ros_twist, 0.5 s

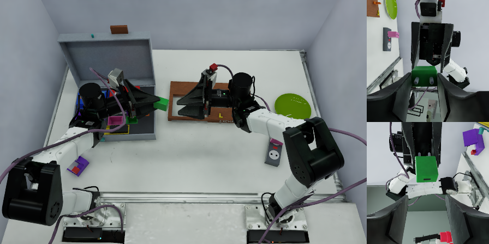R 283 14 278, 7 100 -3, 1 -3 -100, 54. L 296 100 279, 46 -88 -9, 4 -8 100, 36. Camera -166 6 976, 49 0 -87, 1 -100 0

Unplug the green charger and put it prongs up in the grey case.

right_twist: {linear: {x: -0.024, y: -0.087, z: 0.006}, angular: {x: -0.56, y: -0.38, z: -0.09}}
right_gripper: {position: 0.055}
left_twist: {linear: {x: 0.006, y: 0.057, z: -0.055}, angular: {x: 0.67, y: -0.09, z: 0.10}}
left_gripper: {position: 0.023}
